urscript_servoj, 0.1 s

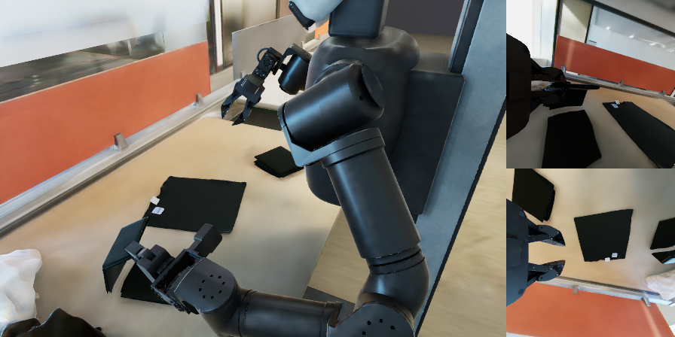R joints -15 -51 20 -140 50 37 87, 455 -231 279, 55 12 -83, 81 18 56, 36. L joints 32 22 17 -111 -49 -19 -10, 424 305 149, 93 -27 -26, -32 -19 -93, 9. Camera -107 714 730, 38 -77 -51, -90 -44 0
servoj([-0.2650, -0.8913, 0.3546, -2.4401, 0.8730, 0.6500, 1.5104]) # right
rq_move(157) # right
servoj([0.5598, 0.3783, 0.2931, -1.9459, -0.8617, -0.3310, -0.1737]) # left
rq_move(230) # left

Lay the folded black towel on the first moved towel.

rq_move(154) # right
servoj([0.5706, 0.3732, 0.2927, -1.9518, -0.8633, -0.3316, -0.1749]) # left
rq_move(255) # left
